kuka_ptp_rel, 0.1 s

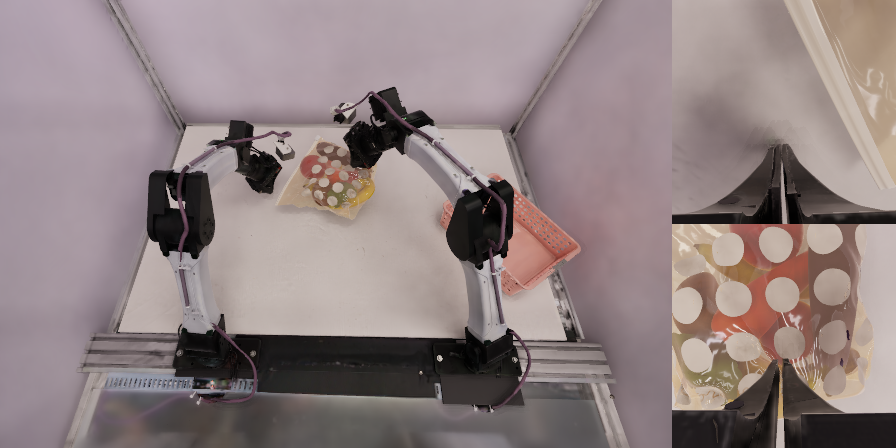R joints 26 127 120 -44 -24 -26, 471 -14 148, 34 61 -71, 87 -49 -1, 0. L joints -4 123 91 -34 24 44, 470 227 30, 33 -45 -83, -80 -60 0, 0. Camera -121 16 838, 50 2 -87, 2 -100 -1

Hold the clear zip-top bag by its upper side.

R: PTP_REL {A1 0.00, A2 -0.03, A3 0.01, A4 0.00, A5 0.01, A6 -0.07}
L: PTP_REL {A1 -0.05, A2 0.05, A3 0.01, A4 0.02, A5 -0.40, A6 -0.10}
